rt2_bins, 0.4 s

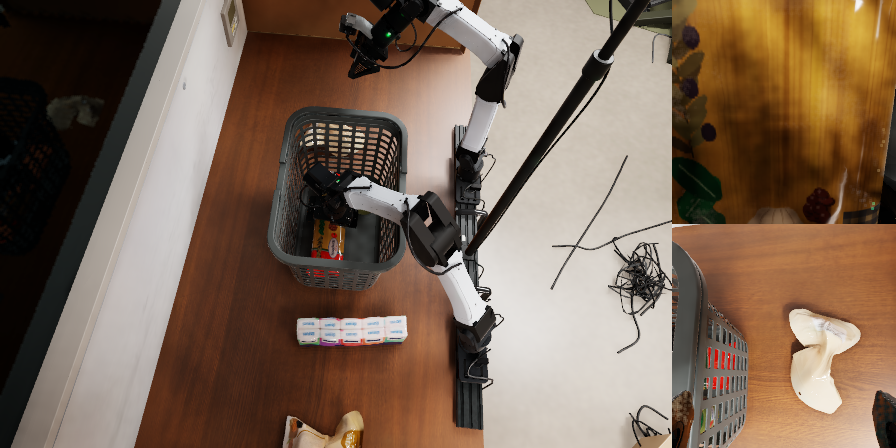R 361 -333 344, 58 16 -80, 3 -98 -17, 83. L 389 -44 51, 13 -17 -98, -99 -1 -13, 90. Camera 324 595 1235, 3 -47 -88, -99 -11 2

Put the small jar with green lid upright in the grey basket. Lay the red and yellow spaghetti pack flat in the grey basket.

0 127 128 129 127 127 128 33 128 128 128 127 127 129 64
